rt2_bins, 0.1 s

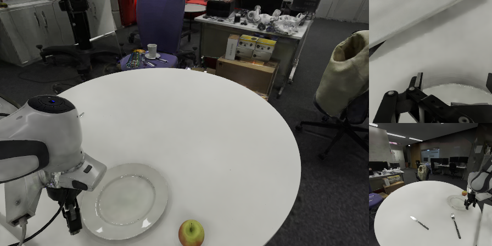R 255 -70 65, -18 9 -98, 44 90 0, 88. Camera 156 -454 610, 68 37 -63, 49 -87 2

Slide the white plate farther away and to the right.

0 128 128 128 128 128 128 0
